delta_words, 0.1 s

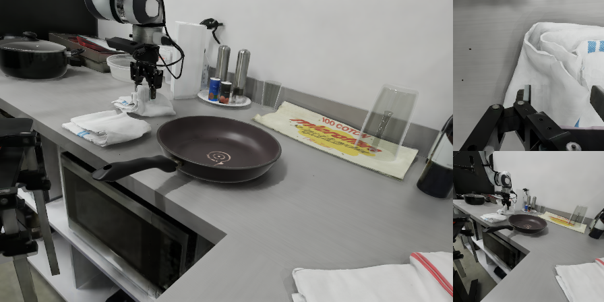R -230 287 938, -1 100 -2, -79 1 62, 67. Camera 343, 6 43 90, 99 -14 0

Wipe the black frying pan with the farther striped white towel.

R right 1 down 1 away 4 tipaway 1 ccw 1 close 41
